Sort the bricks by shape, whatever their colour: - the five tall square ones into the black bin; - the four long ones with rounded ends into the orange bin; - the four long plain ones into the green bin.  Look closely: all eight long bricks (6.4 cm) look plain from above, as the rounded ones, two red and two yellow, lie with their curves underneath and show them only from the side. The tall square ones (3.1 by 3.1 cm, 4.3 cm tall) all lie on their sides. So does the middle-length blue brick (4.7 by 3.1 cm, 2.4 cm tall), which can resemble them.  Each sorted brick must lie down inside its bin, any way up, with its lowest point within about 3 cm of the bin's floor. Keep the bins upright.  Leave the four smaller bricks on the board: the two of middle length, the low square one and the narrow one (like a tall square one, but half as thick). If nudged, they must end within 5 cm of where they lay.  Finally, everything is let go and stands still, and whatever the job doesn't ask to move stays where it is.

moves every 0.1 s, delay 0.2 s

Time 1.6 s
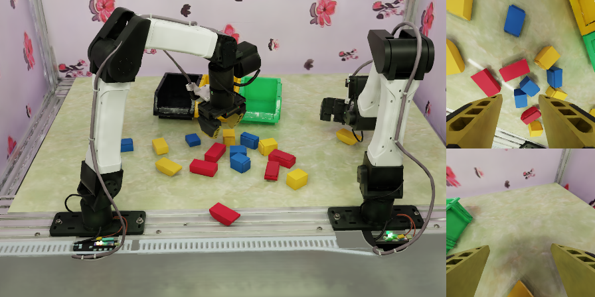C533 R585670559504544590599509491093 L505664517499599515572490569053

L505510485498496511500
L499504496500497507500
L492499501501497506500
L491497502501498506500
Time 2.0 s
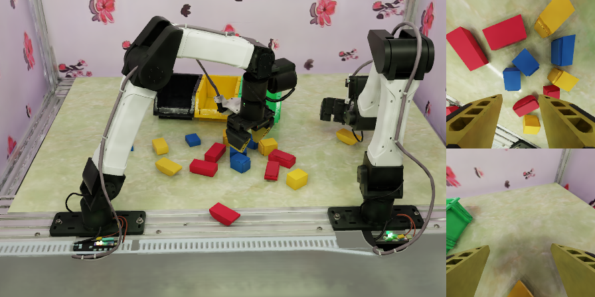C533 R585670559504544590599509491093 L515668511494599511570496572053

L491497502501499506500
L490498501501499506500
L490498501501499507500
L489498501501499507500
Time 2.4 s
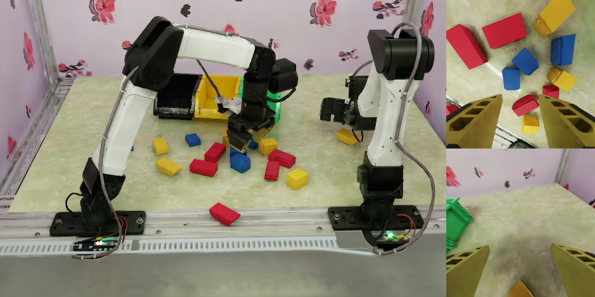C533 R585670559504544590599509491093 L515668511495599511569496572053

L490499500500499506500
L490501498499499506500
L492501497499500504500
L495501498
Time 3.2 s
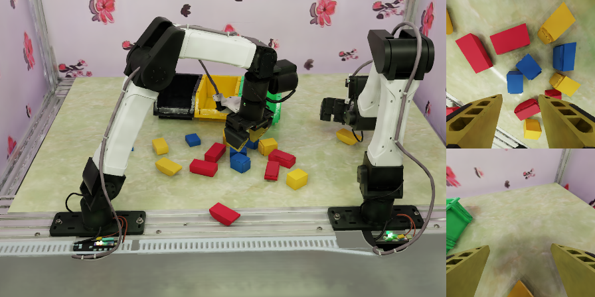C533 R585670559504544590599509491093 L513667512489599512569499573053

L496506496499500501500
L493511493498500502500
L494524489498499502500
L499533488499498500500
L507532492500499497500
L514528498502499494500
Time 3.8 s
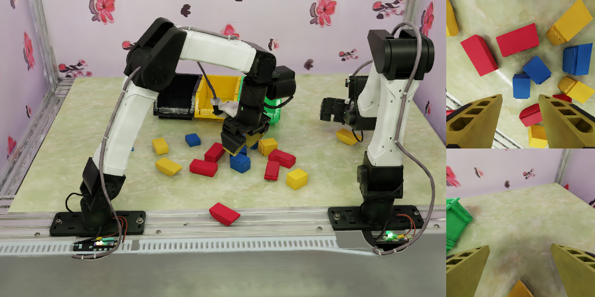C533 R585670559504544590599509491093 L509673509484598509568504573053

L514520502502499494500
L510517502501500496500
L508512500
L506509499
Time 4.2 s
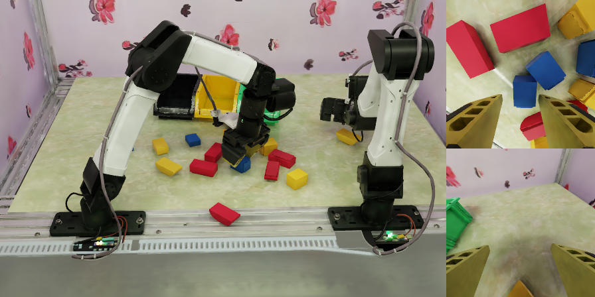C533 R585670559504544590599509491093 L511678509486598511568501574053

L504508499
L504508498
L503508498
L503507498
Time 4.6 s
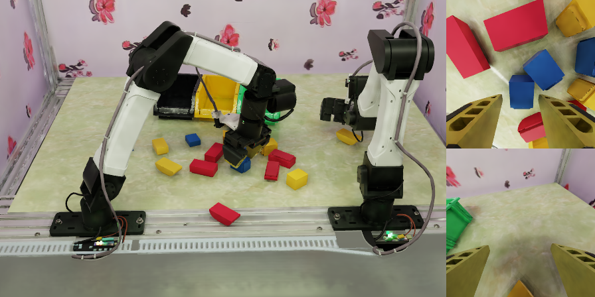C533 R585670559504544590599509491093 L512678509487598511568500574053

L503505498
L502502499
L501501499500500499467
L500500499499500500467
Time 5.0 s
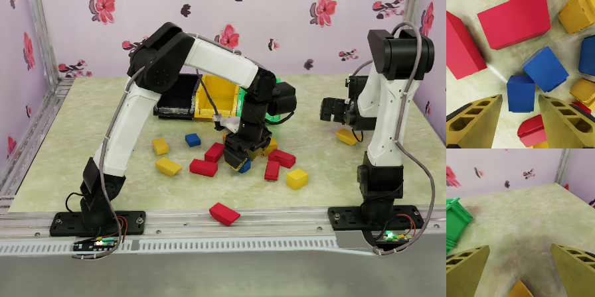C533 R585670559504544590599509491093 L512680509488599512568500573053

L500500499499500500483
L500500499499500500490
L501486499500499499490
L501473499500500498490
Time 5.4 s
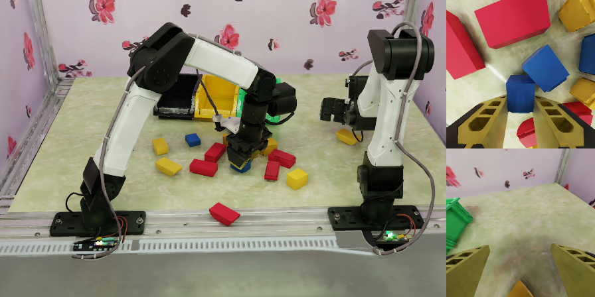C533 R585670559504544590599509491093 L512680509488599512568499573030

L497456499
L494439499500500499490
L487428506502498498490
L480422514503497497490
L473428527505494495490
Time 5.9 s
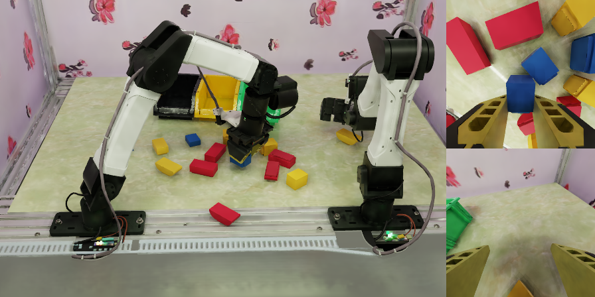C533 R585670559504544590599509491093 L513671509488599512568499573030

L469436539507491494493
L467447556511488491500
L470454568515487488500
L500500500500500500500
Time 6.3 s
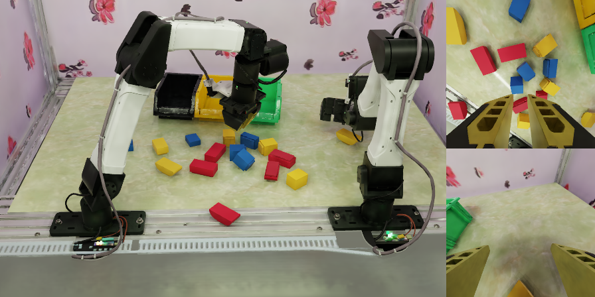C533 R585670559504544590599509491093 L507656520493599515559492580020

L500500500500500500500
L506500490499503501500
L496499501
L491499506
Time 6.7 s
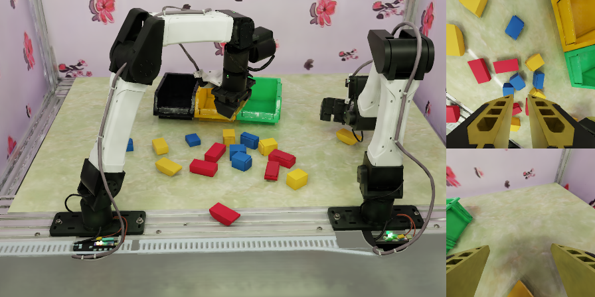C533 R585670559504544590599509491093 L506655523495598517557489581020

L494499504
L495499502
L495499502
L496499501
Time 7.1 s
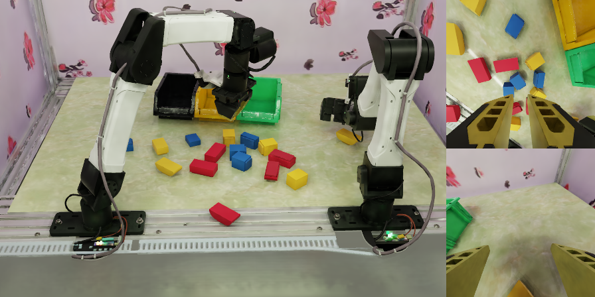C533 R585670559504544590599509491093 L505655525495598517556489582020

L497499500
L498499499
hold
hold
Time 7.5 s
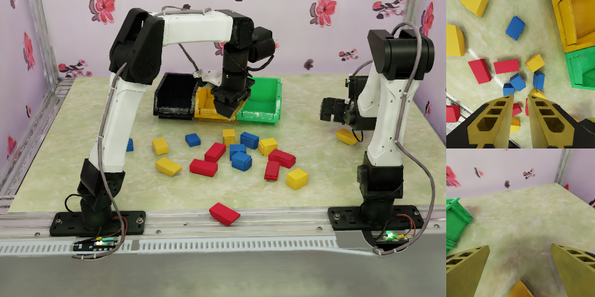C533 R585670559504544590599509491093 L504655525494598516555490583020

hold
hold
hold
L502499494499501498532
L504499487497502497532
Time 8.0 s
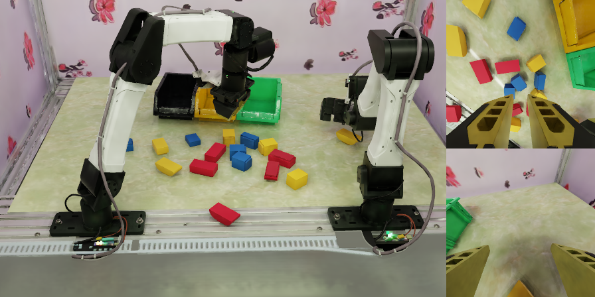C533 R585670559504544590599509491093 L504655525494599516555490583020

L513503472494504495517
L522504459491505492500
L528519461490504490500
L530531470490501489500
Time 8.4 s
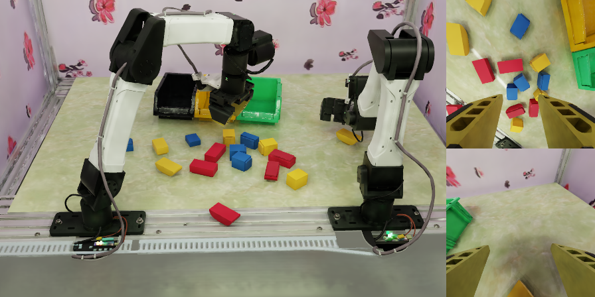C533 R585670559504544590599509491093 L504658520493599511557495582052

L521541490493497490500
L515547503496495491500
L512547506498496494500
L511542506499497495500
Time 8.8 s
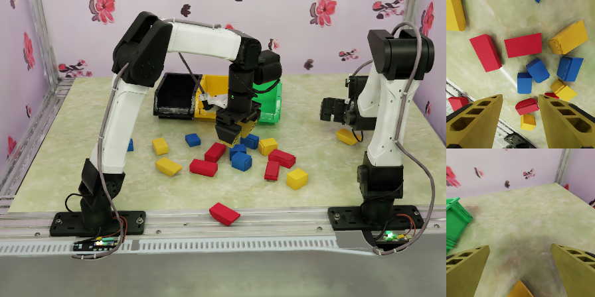C533 R585670559504544590599509491093 L508669512497600501557501582052

L513526504500499494500
L512517502500500494500
L511517502500500495500
L511517503500500495500
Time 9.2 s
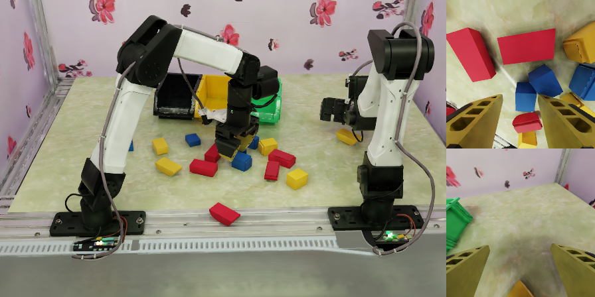C533 R585670559504544590599509491093 L507675513496600500555502583052

L511517503500500495500
L511517503500500495500
L511517502500500495500
L511517502500500496500
R498498500499500501460 L511517503500500496500
R496496500499499502460 L511517503500500496500
R494496496496499503479 L511517502500500495468
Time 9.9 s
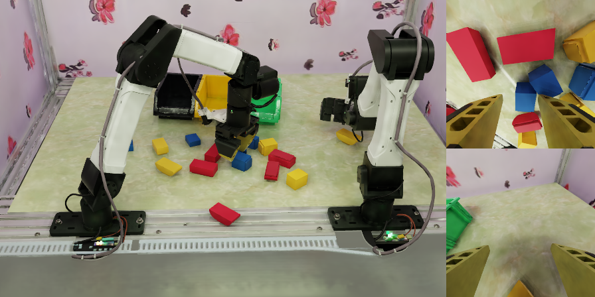C533 R585670559504544590599509491074 L507675513496600500555502583052

R491493494494499504500 L511517502500500495468
R489492485490501505500 L508517500499500497483
R488494478485503506500 L504517496
R484493471482503508500 L505504497498500498500
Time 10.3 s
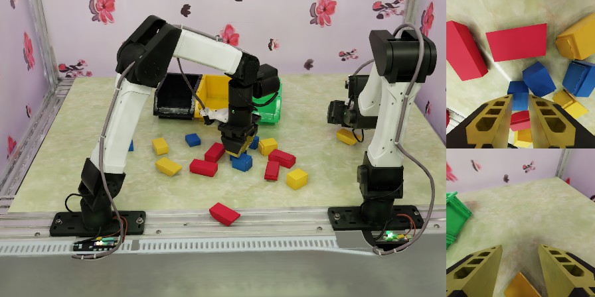C533 R584671556503550587599510491053 L510676514500600502555498584021

R482492465479505509500 L505491497499500497500
R477491461478505509500 L501474495499501498500
R475491458477506510500 L498457494498501499500
R474494456475507509500 L492441502502501499500
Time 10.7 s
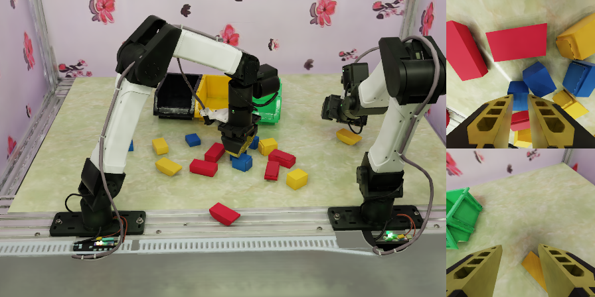C533 R575665547497563577598518489053 L509674514499600501555500584020

R475496455474508508500 L486431510506501498500
R474499455473509506500 L479434523509498497500
R474500455472509504500 L474439535512495496500
R474499456473510502500 L472451552516492494500
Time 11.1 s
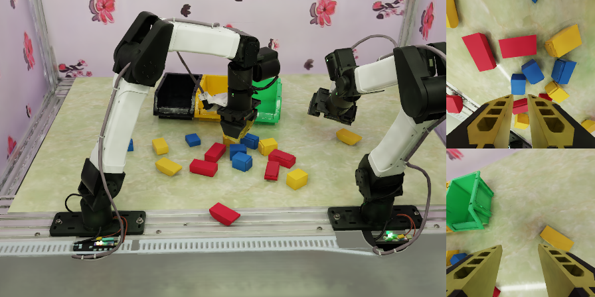C533 R565663538491577563596523485053 L508660517500600504553497585020

R475500457473510500500 L472458564519490492500
R475502456474509497500 L467465572522489493500
R476502456475508494500 L466466579525489493500
R476502459478507492500 L464476582525490496500
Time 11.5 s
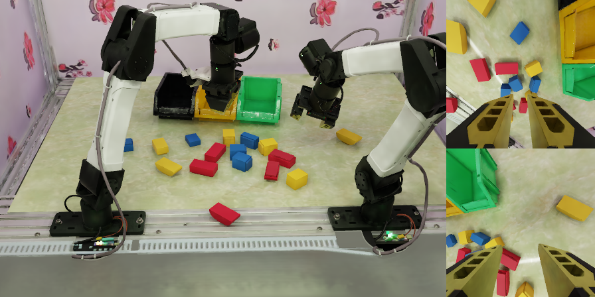C533 R552661527489589544595523477053 L496652534502599514539486591020

R477501462480506490500 L463483583524491498500
R478502466485504490500 L462484583524491500500
R479502468488502490500 L461487583522492502500
R483504471491501490500 L463490583520493502500
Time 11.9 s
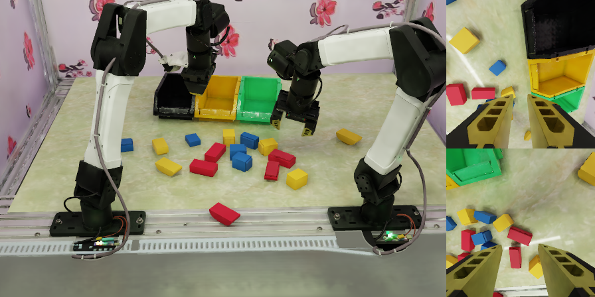C533 R539662517492596527596515475053 L480649555499596529524472593020

R485504475493500490500 L464490581519493502500
R489505481495499491500 L467493575517493501500
R492506484497498492500 L471495570516494500500
R498506489499499493500 L478499558513495500500
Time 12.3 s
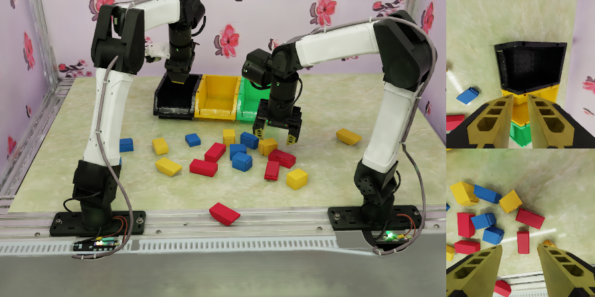C533 R529664509496598519597508479053 L466651577492592539513462592020

R501506493500500494500 L484502548512497500500
R505504497500501494500 L490505530508499501500
R508505498500501494500 L494507518505501502500
R508504499500501495500 L498502514505502502500
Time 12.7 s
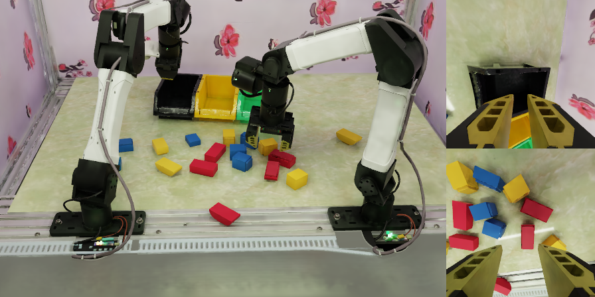C533 R527666506497598517598506481053 L459656588490590542506459591020

R508503499500501495500 L500500513506502502500
R508503498500501495500 L500500513506502502500
R508503498500501495500 L500500513505502502500
R508503498500501495500 L500499512505502502500
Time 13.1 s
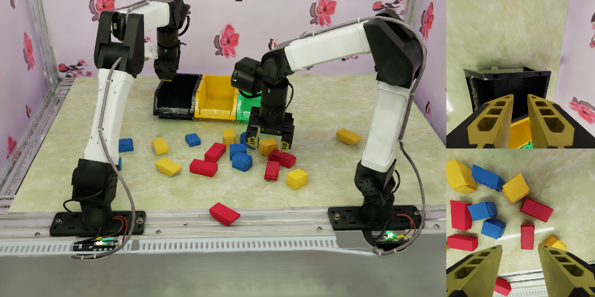C533 R527666506497598517598506481053 L458656588489590542506459591020

R508503498500501495500 L500498512505502502500
R508503498500501495500 L500498511505502501500
R507503498500501496500 L500498509504501501500
R506502497499501496500 L500500506
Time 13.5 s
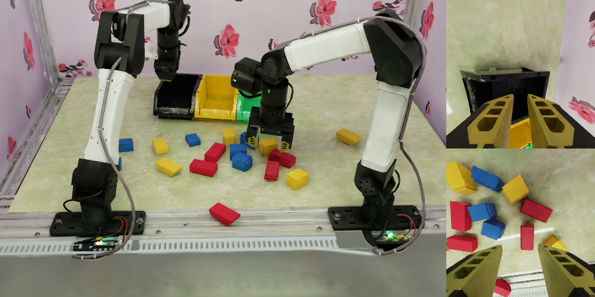C533 R527666506499598518598505481053 L458656590489589544508457590020

R506501497499500497500 L500501502
R505501497
R503500498
hold
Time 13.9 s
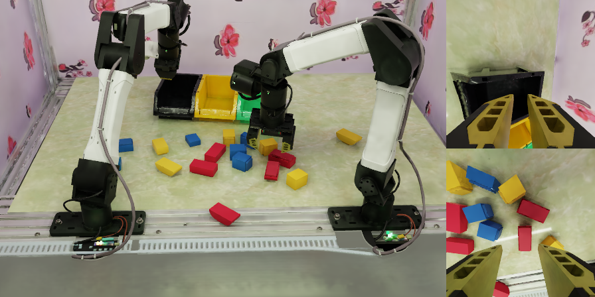C533 R529667506502598518598502480053 L458656592489588546508454589020

hold
hold
hold
hold
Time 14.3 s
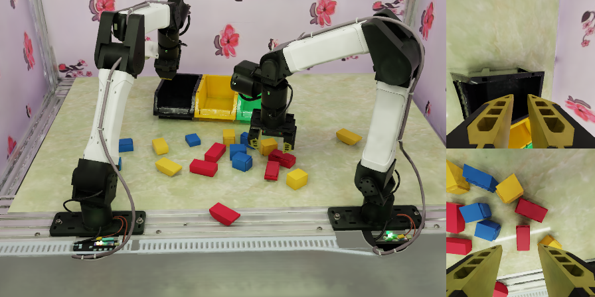C533 R529667506502598517598501480053 L458656592489588546508454589020

hold
R499503501500500501493
R499507503500500501493
R497519504
R494530507501500503500
R492537507501500504500 L502487497502503500532
R491537508502499504500 L504474494504505499532
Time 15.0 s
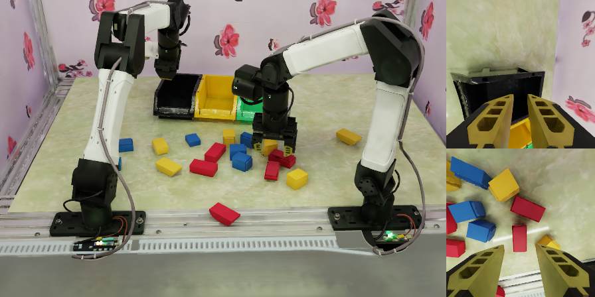C533 R531672504505599516598498480047 L458656592489588546508454589020

R490525508502499504500 L511475484503515502517
R491516508502499504500 L520473476502524504500
R494515507501499503500 L520472466501533507500
R498513504 L522473464500540509500
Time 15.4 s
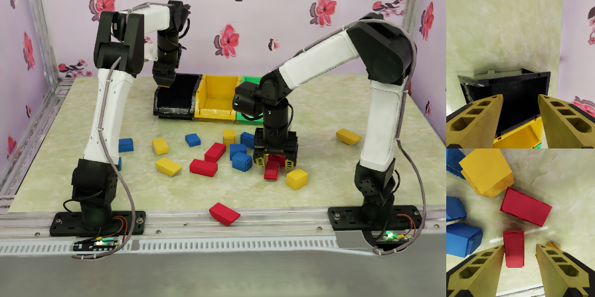C533 R531679505504599516598499480047 L457658587488590543517459590052

R500509503 L519479459497545512500
R495503506 L515482458494548513500
R494502507502500503500 L513485458493549513500
R495502506 L512486458492550513500
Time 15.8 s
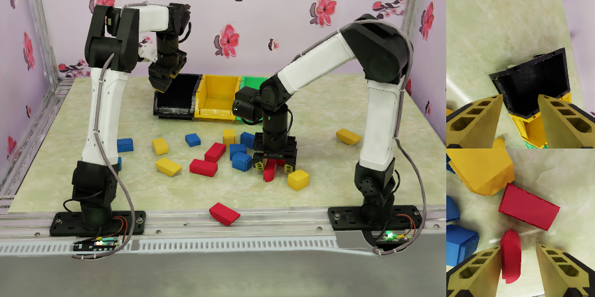C533 R531682504505599515598498481047 L460657572492592539559473576052

R497501504 L511486457492550513500
R498501502 L511486458493550512500
R500501501500500500473 L511486460493550511500
R500501500500500500473 L511486461493551510500
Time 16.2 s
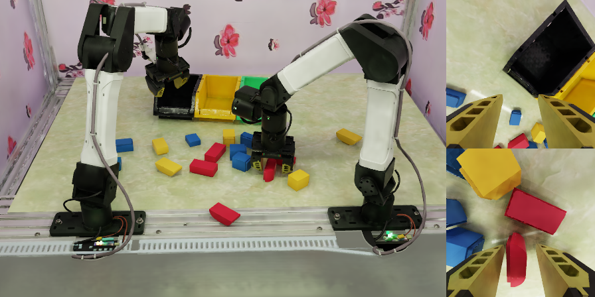C533 R530682505503599517598500481047 L461657563494594533587488548052

R501501499499500500486 L511487462493551509500
L510488462493551508500
R500489500 L510488461494551508500
R499478500500500501500 L510487462494551507500
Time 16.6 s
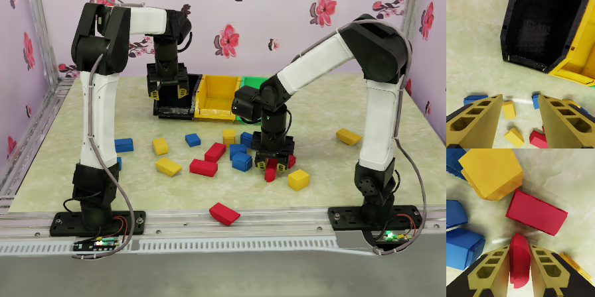C533 R530682506503599517598500481023 L462657553496596527600503505052

R502461499500498499507 L511487462494552506500
R505446497500496498500 L510487463494552505500
R501433505502488498500 L510489461493552505500
R501429510504481497500 L509490461493552504500
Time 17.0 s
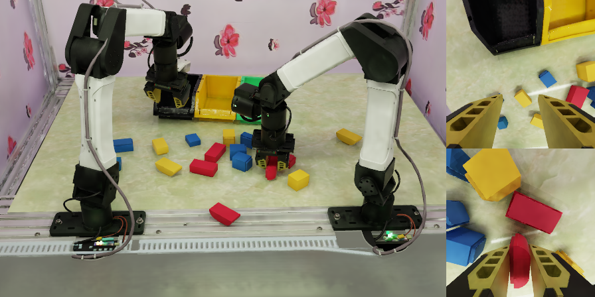C533 R530677506504599516598499482023 L463657544497597522590512458052

R493440525506474495500 L510490460493552503500
R488450537508469494500 L509491460493551502500
R475459556514462494500 L510491459494551501500
R465467570519456492500 L510492459494551501500
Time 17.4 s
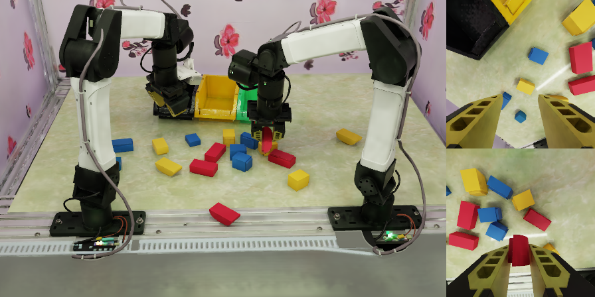C533 R524657516497597525600501506023 L464657534499599515555514417052

R460475579523450488500 L510493458494552500500
R456478585527446486500 L509493459493551500500
R456480587528444483500 L508495458493551500500
R456481587529445480500 L507496458494551500500
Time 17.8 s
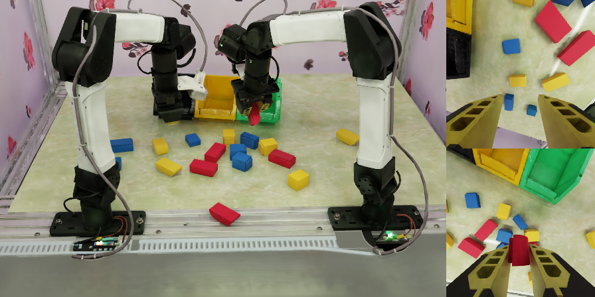C533 R513653538495592538586485549023 L465657524499599511510511401052

R457482587527449479500 L508500458495550500500
R457483585526454478500 L508501459496549499500
R459487579523463482500 L511509464496543498500
R462491571520470485500 L513515469496538497500
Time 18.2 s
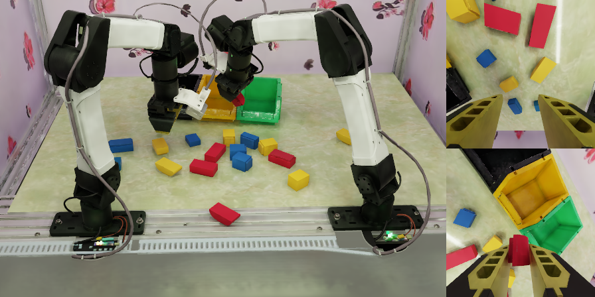C533 R502654563491585552548458577023 L466660514498600507463506407052

R469495557516480491500 L511516477496528496500
R474498546513488496500 L509513482497520496500
R485499528508494499500 L508506488498512495500
R492499516505497500500 L507501490498507494500
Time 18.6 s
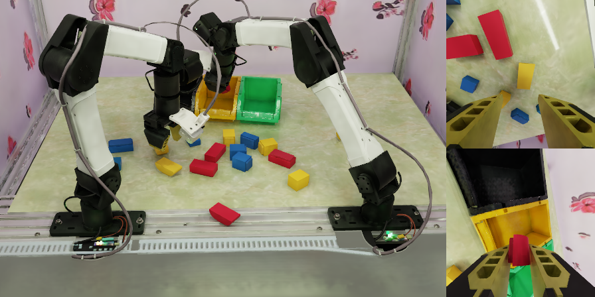C533 R495658578490581558527446580023 L466667508496600503441500419052

R494493510505499502500 L508496492498504494500
R493489509505500503500 L508495493498503494500
R493489509505500503500 L508494493498502494500
R493489509505500504500 L507494493498502494500
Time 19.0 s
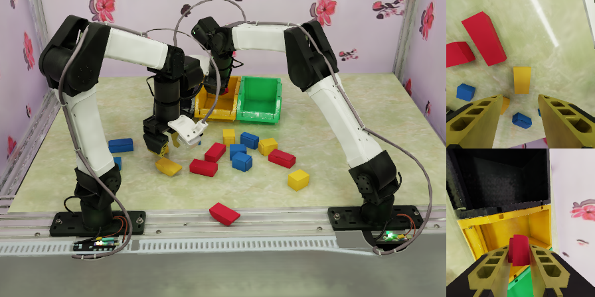C533 R494661580490581558523445580023 L466668507496600502437499422052

R493489508505501504500 L507494492498502494500
R493489508505501504500 L507494492498502494500
R494490507504501503500 L506494493498501495500
R495492506503501503500 L504496494498501497500
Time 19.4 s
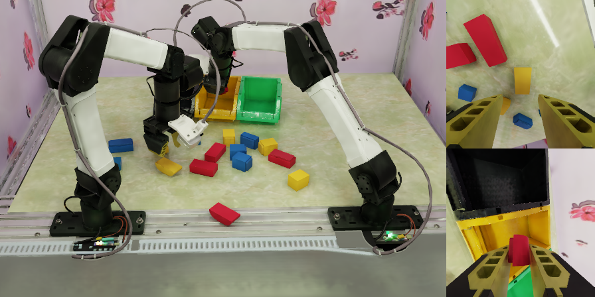C533 R494660581490580559523444579023 L467668507498600502437500423052

R496493504502500502500 L502498495
R497497502 L500499496
L499499497
L498499498
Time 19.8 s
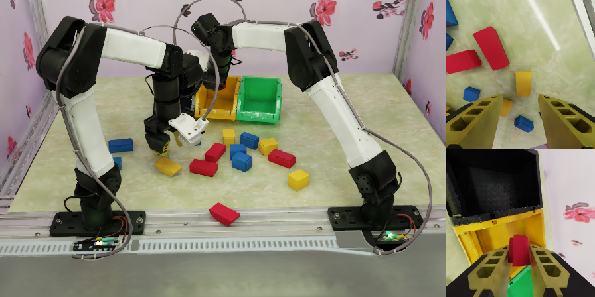C533 R493658582488578562524442578023 L468667506502600501436502423052

R500502499 L498499499
hold
hold
hold
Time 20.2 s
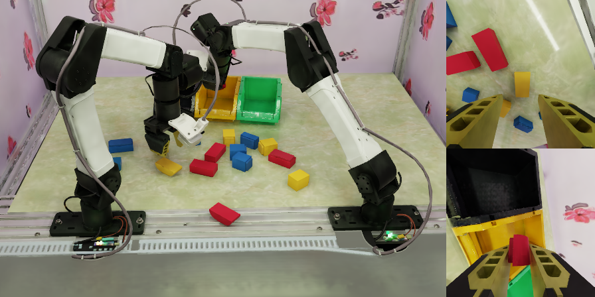C533 R492658582488578562524442578023 L468667505501600500436501423052

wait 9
R496502500498498502500
R492503502497496505500
R494514510494493506500
R498525518491491507500
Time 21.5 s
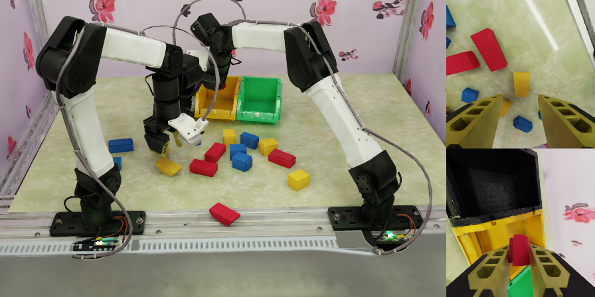C533 R492658583487578561524443578023 L468667505501600500436501423052

R501533527494493506500
R503537530497496504500
R500534524499497503500
R495527520500497503500
